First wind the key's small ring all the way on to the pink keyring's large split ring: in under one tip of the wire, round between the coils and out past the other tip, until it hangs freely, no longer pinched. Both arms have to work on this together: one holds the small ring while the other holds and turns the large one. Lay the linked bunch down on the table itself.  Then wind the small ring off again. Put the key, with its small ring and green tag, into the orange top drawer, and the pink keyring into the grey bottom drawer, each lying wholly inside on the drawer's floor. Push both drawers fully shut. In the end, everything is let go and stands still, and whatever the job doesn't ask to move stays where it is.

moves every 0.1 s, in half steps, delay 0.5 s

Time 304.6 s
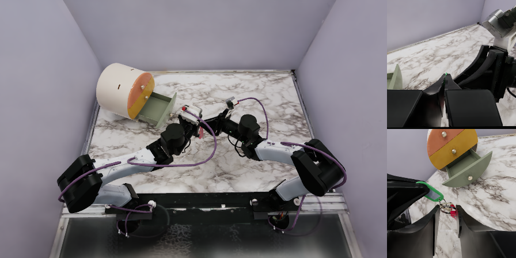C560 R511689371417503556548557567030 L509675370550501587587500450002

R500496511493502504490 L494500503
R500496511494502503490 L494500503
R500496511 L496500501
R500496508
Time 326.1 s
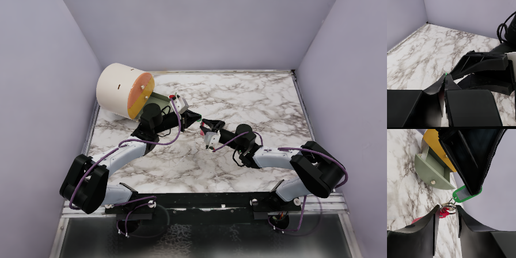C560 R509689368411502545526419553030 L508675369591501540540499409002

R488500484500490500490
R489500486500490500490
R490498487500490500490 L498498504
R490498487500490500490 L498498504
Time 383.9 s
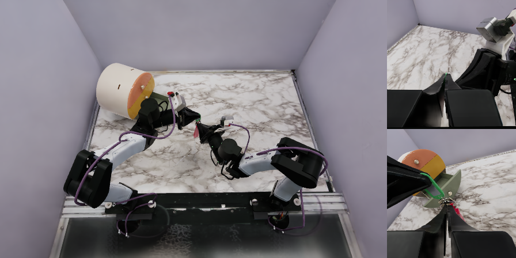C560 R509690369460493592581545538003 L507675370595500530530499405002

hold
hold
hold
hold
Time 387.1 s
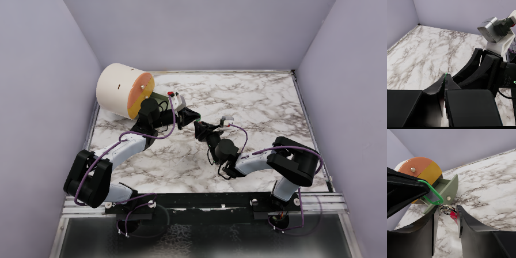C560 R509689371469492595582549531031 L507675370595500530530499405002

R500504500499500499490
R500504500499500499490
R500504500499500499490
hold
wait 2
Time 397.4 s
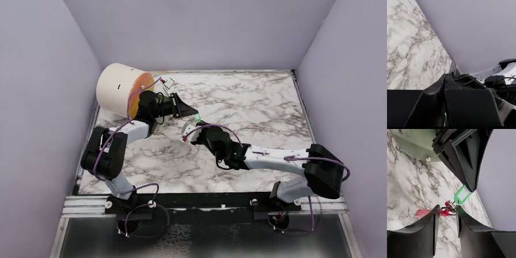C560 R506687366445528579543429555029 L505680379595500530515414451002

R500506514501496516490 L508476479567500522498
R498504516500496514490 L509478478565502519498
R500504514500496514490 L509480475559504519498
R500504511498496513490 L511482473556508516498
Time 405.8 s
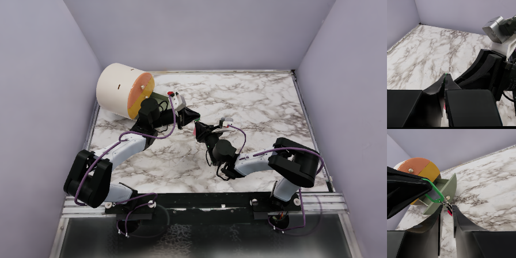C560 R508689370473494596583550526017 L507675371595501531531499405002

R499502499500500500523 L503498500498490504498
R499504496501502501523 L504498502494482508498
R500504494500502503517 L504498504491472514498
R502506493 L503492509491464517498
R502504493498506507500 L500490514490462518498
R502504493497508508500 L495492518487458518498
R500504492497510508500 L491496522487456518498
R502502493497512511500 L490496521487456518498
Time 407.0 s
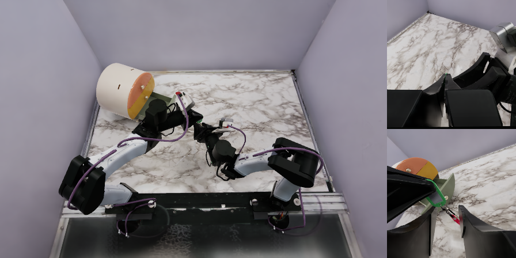C560 R509690370476495597584549524039 L511676370587514547547496412002

R493494496495510515500 L482490522484452512498
R493498496495510513500 L484494524483452511498
R492502497495508510500 L484498521487462510498
R490502495497504508500 L481500518491472505498
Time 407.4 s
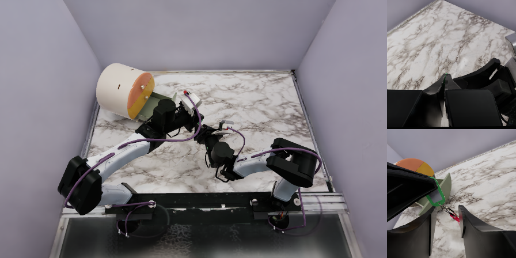C560 R510691369481496598584550519039 L511677371577525558561495421002

R487502495498502507500 L480498514494480503498
R489500497498500507500 L486494511499486501498
R489498497500500508500 L488492508499490501498
R492496497500500508500 L491488508500490500498
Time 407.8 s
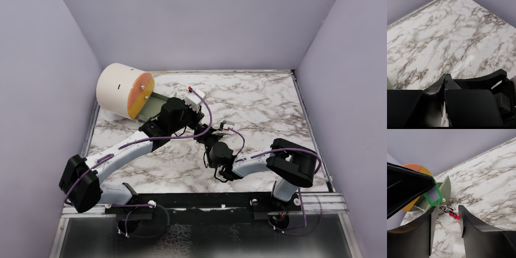C560 R511690369486496599583554514039 L511676372565533568573494432002

R494496497500500506500 L493488507500492500498
R496496498 L497490506
R496498498 L501490504
L503492503
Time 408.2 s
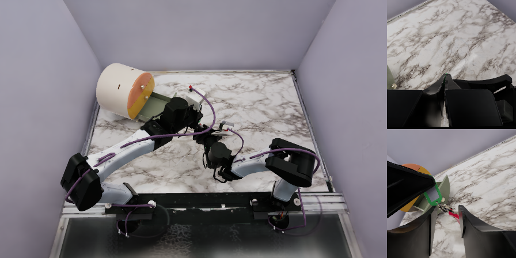C560 R510691369487497599583554513039 L510677373561536571577494436002

L504494502
L504498499
hold
hold
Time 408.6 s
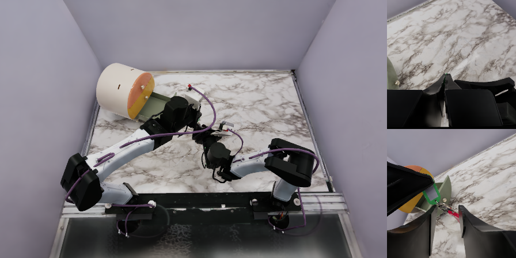C560 R509690369488497599582557512039 L509676374558537573579494440002

hold
hold
hold
R500498497501502501500 L501500504496494501498
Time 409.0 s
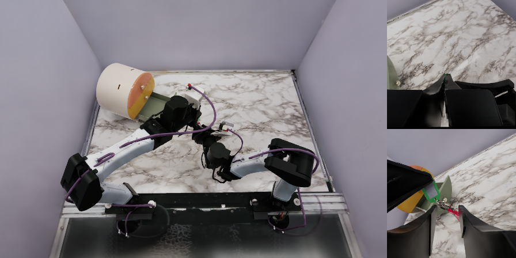C560 R509690369488497599582557512039 L509676374558536573579494440002

R499498496500506503500 L503500506490488504498
R500500494500508503500 L500500508486482505498
R502498496500512503500 L496506507481476509498
R504496499500514506500 L487514507478474512498
R504496499500514506500 L483518505476472512498
R506496497498514504500 L480522505474472513498
R506496497500516503500 L477522502474470513498
R506496497500516503500 L479522501474470513498
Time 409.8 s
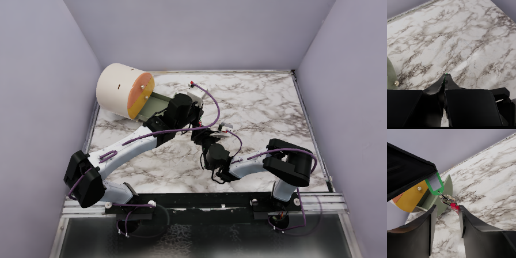C560 R508691368489497599581558511039 L511674375555539574582492444002

R506500497500516503500 L477524499473470512498
R509500497500512500500 L476524498480476511498
R508498500499508499500 L476522495484484509498
R510498502500506497500 L476520492490490510498
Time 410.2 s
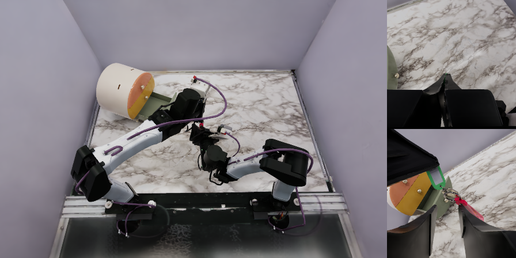C560 R508690367494496600580560507039 L511674377545547576588490454002

R507498502 L480514494493494507498
R506498503 L485508495497494506498
L486506497497496506498
L487506498498496504498
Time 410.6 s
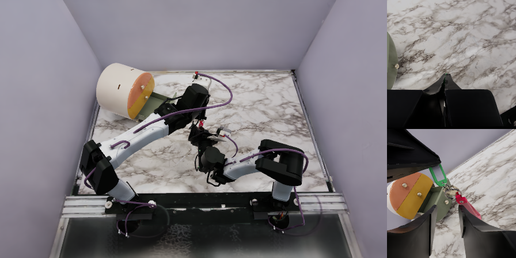C560 R508690366499496600578562503039 L511676378536555575593489465002

L492504497
L494500500
hold
hold
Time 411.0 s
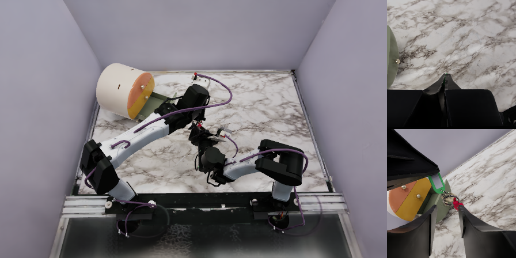C560 R508690366501496600579562502039 L510677377533557575594489467002

hold
hold
hold
hold
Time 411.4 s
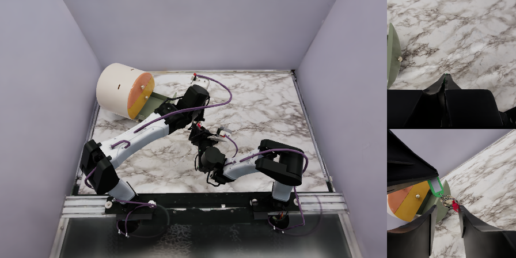C560 R508690366501496600579561502039 L509677377531558575594491468002

hold
R501502504
R503502509
R502502514
R502502517
R502500517
R500500511
R496500507
R496500504
R496500504
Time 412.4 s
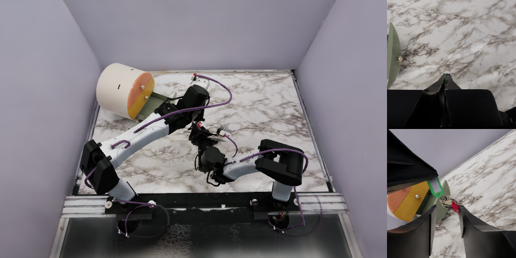C560 R509690367502496600580560501039 L509677377531558575594491468002

R496498504
R497498503
R497500503
hold
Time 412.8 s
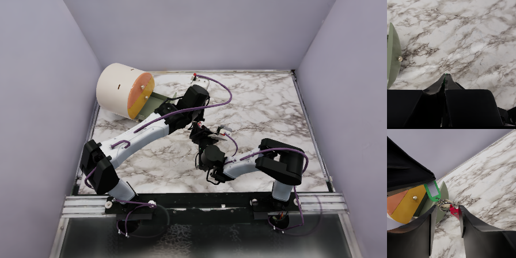C560 R509690368502496600580559500039 L509677377531558575594491468002

hold
hold
hold
hold
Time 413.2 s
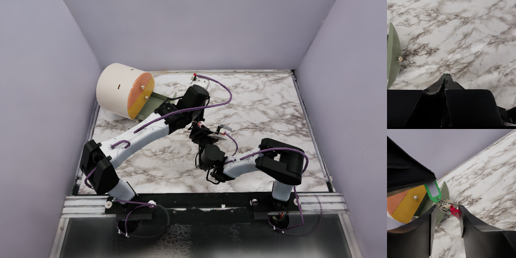C560 R509690369501496600580560501039 L509677377532558575594491468002

R501498499
R503498500
R503496500
R503496503
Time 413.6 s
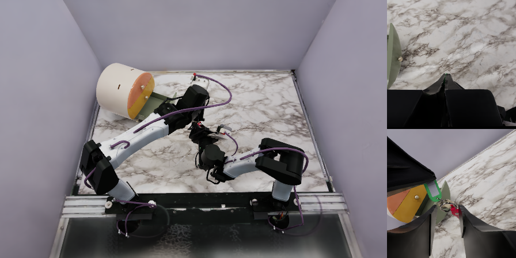C560 R509690369500496600580560502039 L509677377532558575594490468002

R503496503500500500492
R501494501499500501492
R500494500500500503494
R501492499
R501490499
R501488499
R501490499
R500492500
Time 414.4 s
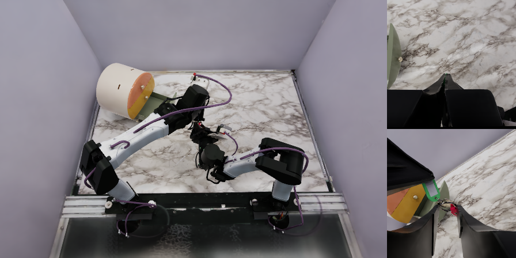C560 R509691369501497600580560501032 L509677377532558575594490468002

R500496500
hold
hold
R500498500500500500486
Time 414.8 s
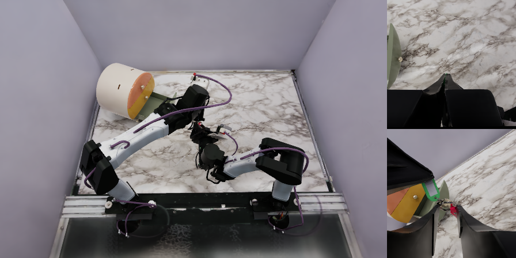C560 R509690369501497600580560501032 L509677377532558575594490468002

R500498500500500500486
R500500500500500500488
R500500500500500500489
R500500500500500500489
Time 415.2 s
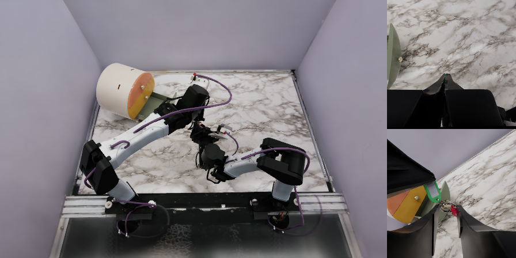C560 R509690369501497600579561501032 L509677377532558575594490468002

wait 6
R500500497500496497490 L499500499502504493498
R499500496499492496490 L497500497503506483498
R500500494499488493490 L496498496504510475498
R502504493497486491490 L494488500506510469498
R504508493497484491490 L497490503505512468498
R507514493497486491490 L501496501502514468498
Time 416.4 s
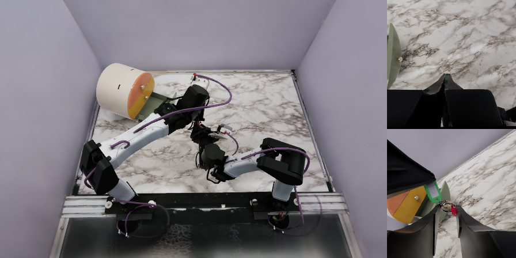C560 R509690369501497600579561502030 L509677377532558575594490468002

R507516493496486490490 L504500502499516467498
R506516492497486489490 L504500502498516466498
R507514493498484486490 L506496500498518460498
R506514494499484484490 L506492500498520458498
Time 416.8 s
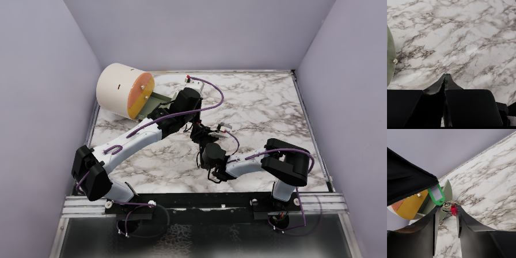C560 R508688368494497600580559506030 L507677376542551576591480464002

R504512493499482482490 L508490500496524455498
R504512493499482479490 L510488499496526455498
R506512492499482476490 L513488499494528453498
R506514492499482476490 L511488497494528453498
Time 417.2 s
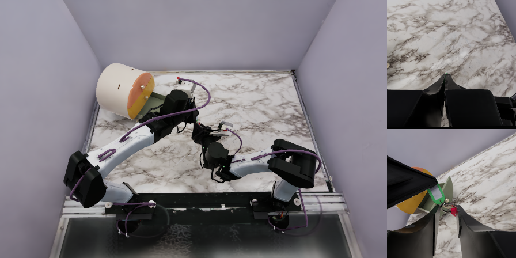C560 R508688368488498599582557511030 L505678377552544574585467460002

R503514492499480476490 L510488499491530453498
R503514492501480475490 L508490500491530453498
R503516492504480466490 L510492502490532454498
R503520492508480456490 L513498502490532457498
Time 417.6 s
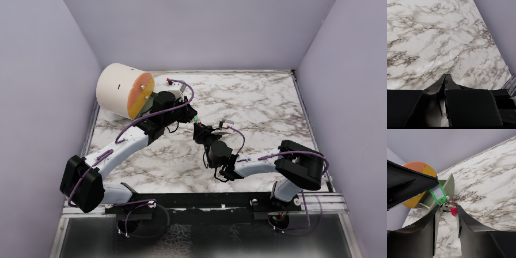C560 R509687367480499598583553517030 L504679377565534568574450454002

R502520490513478449490 L510498502490532460498
R499516490516478447490 L508496503488532461498
R499514490517478445490 L506496503488532461498
R499512490518478444490 L506496503488532461498
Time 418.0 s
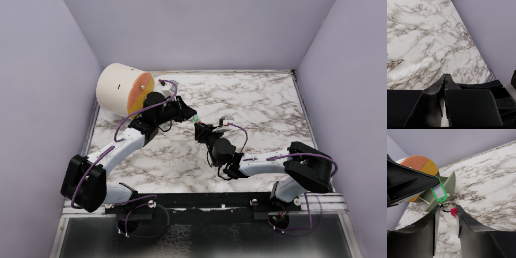C560 R509685367472500596585547524030 L503678378578521559556434450002

R499514490521480444490 L504496502489526471498
R496514490523484443490 L503494500492522480498
R495514489524486444490 L501490501495516489498
R495514489527488444490 L503492503495514491498
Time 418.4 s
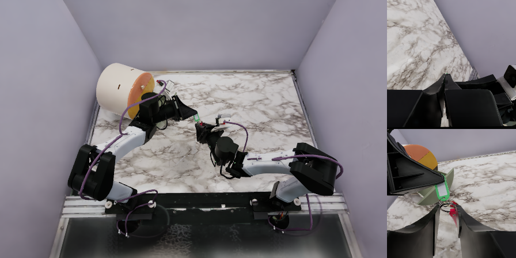C560 R509686367464501593590528534030 L504679378588510547536422449002

R499514493521492458490 L503496506496512496498
R497514494514494471490 L503496506497510497498
R499514496508496482490 L501492510499506499498
R499514496506498489490 L501490510
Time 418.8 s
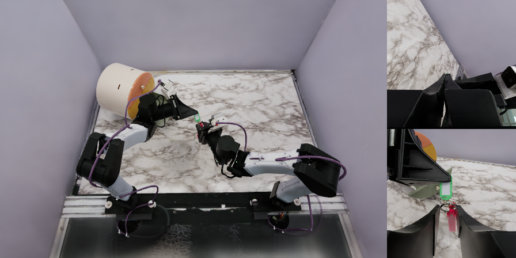C560 R509685367458502591591503542030 L504679378592501538522416450002

R500514497503498492490 L501492510
R499514496502500493490 L501494510
R499514496 L498500507
R499514496 L498504504
